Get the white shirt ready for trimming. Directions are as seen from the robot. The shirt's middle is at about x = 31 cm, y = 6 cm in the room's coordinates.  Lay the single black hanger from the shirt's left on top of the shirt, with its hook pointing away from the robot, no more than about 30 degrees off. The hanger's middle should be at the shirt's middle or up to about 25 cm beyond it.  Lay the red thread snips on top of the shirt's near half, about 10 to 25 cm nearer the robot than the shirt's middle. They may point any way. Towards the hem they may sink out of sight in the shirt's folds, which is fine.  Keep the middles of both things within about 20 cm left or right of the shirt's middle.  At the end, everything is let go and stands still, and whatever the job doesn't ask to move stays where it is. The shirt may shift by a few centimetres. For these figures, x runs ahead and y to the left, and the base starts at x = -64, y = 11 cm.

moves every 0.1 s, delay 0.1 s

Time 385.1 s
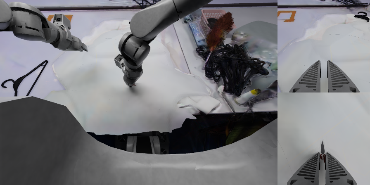C561 R489645347492596526563485576017e567521325 L418614389499578563600501501021e382500275 E500560

R500500500
hold
R500500500
R501499499
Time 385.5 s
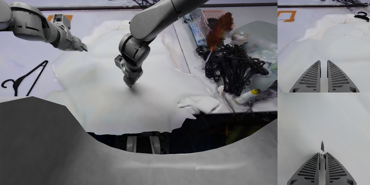C561 R489646347492596526563485576017e565519325 L418614389499578563600501501021e382500275 E500560

R501499499
R501498498
R501499498
hold
hold
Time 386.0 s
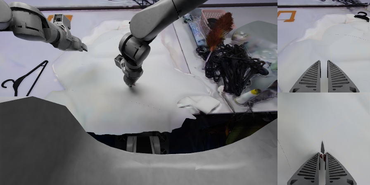C561 R489645347492596526563485576017e566518325 L418614389499578563600501501021e382500275 E500560

hold
R501499499500500500514
R500498500500500500510
R499497500500500500518
R499497501500500500512
